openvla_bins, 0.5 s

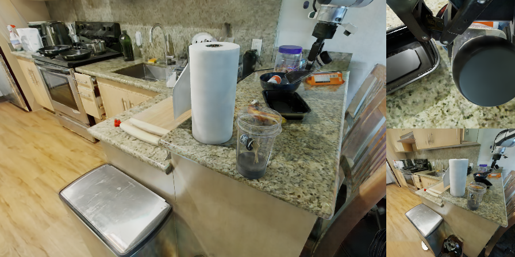R 493 -263 863, -10 84 54, 58 -39 71, 54. Camera 378, -2 -85 -52

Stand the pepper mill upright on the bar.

110 135 71 98 162 123 40
